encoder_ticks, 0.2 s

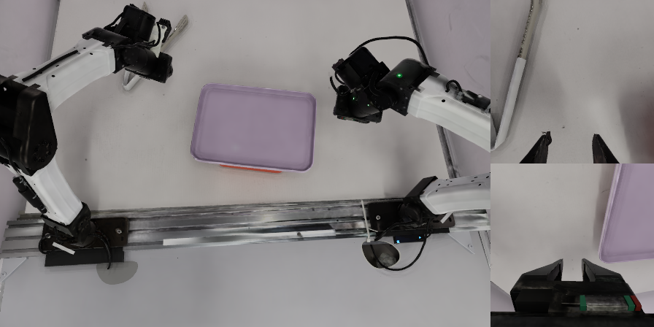R joints 39 76 59 -55 11 50, 238 -244 139, 34 4 -94, 18 98 11, 24. L joints -26 106 78 -35 1 -2, 403 202 102, 40 -21 -89, -41 -91 3, 34. Camera -151 18 890, 34 -2 -94, -6 -100 0
2497,2910,2716,1424,2168,2619,24,1755,3255,2934,1654,2059,2021,34

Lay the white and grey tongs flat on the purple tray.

2495,2901,2721,1421,2162,2612,24,1812,3329,3036,1615,2105,2156,35
